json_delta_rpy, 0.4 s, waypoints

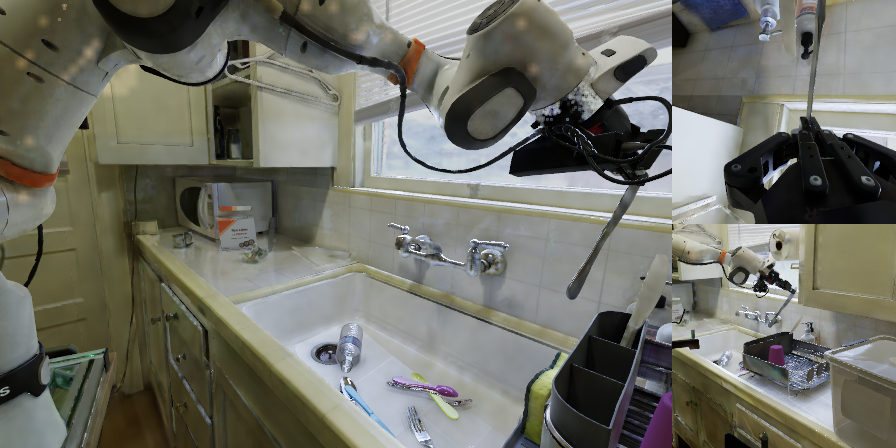R 856 -289 534, 80 -18 -57, 13 98 -13, 2. Camera 217 -527 556, 45 87 -19, 89 -46 1

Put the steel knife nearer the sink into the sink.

{"arm": {"position": {"x": -57.5, "y": 109.0, "z": -59.4}, "rotation": {"roll": 14.9, "pitch": 11.9, "yaw": -3.3}, "grip": 0.00}}
